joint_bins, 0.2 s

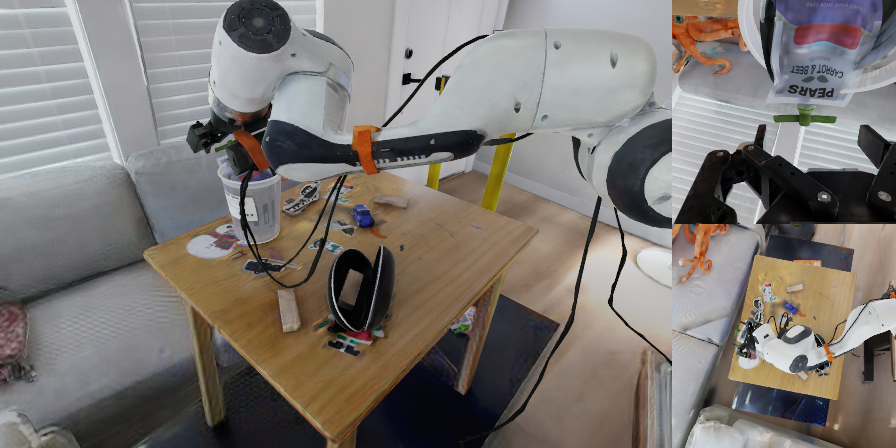R joints 8 49 14 -47 -56 125 48, 901 124 179, 68 -38 -62, 31 92 -23, 89. Camera 335 586 436, 48 -70 -53, -82 -57 1

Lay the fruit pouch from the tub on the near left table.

128 134 126 134 129 131 127 255
